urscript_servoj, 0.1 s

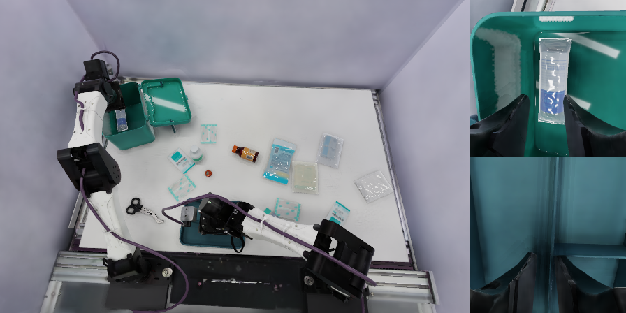R joints 64 111 68 -21 -13 -23, 154 80 23, -2 49 -87, 100 2 -1, 17. L joints 15 145 137 -48 -13 0, 558 501 93, 46 36 -81, 38 -91 -19, 36. Camera 49 10 866, 39 2 -92, 5 -100 0
servoj([1.1253, 1.9416, 1.1936, -0.3647, -0.2209, -0.3985]) # right
rq_move(207) # right
servoj([0.2699, 2.5274, 2.3868, -0.8453, -0.2231, 0.0006]) # left
rq_move(155) # left

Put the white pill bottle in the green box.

rq_move(205) # right
servoj([0.2115, 2.3658, 2.4310, -0.9849, -0.2413, -0.0401]) # left
rq_move(123) # left
